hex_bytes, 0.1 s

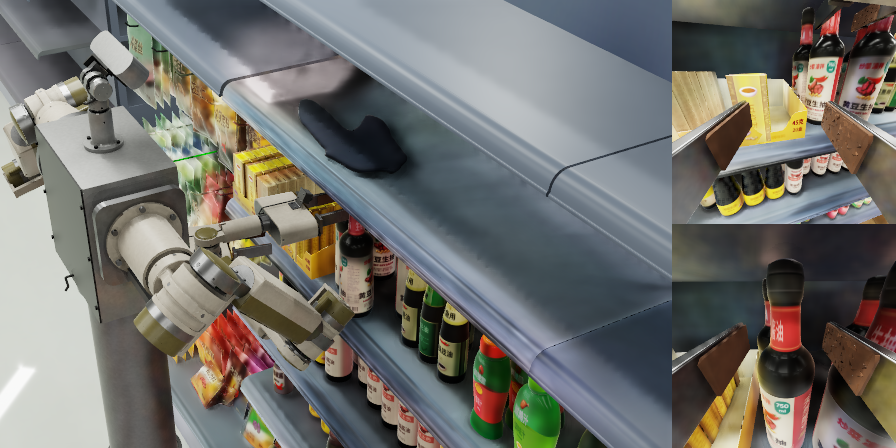R 8 1123 1893, 91 0 42, 42 0 -91, 68. L -164 1246 1946, 97 0 26, 26 0 -97, 67. Camera 1343, 0 53 85, 100 0 0

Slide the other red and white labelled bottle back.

7FB80682580080080033B800800800800800800343
